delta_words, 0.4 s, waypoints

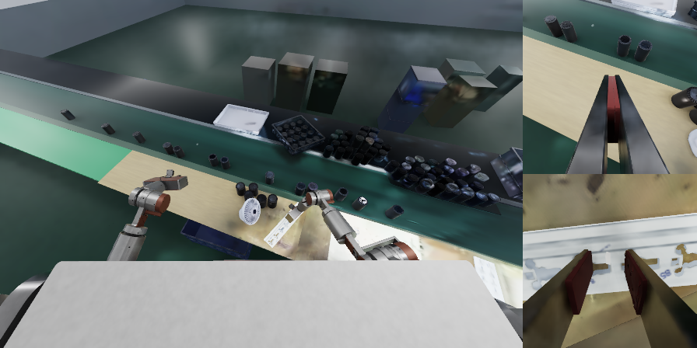R 193 988 404, -11 99 13, 76 -1 65, 28. L -421 711 493, -1 68 74, 100 -2 3, 0. Base. Camera 1005, 0 81 59, 100 0 0

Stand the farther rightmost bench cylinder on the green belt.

R left 1 up 10 away 2 tipaway 0 open 4 L right 0 tipaway 0
